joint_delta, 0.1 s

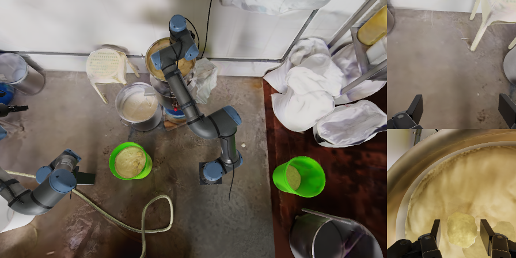R joints -62 -115 -43 -99 90 102, 680 -311 744, 20 11 -97, -94 -25 -22, 49. L joints -44 -54 -111 -84 71 40, 374 595 696, 47 2 -88, 3 -100 0, 88. Camera -100 -391 1772, 28 -1 -96, -3 -100 1

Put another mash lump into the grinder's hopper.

R500497509492500500499 L500500500500500500501
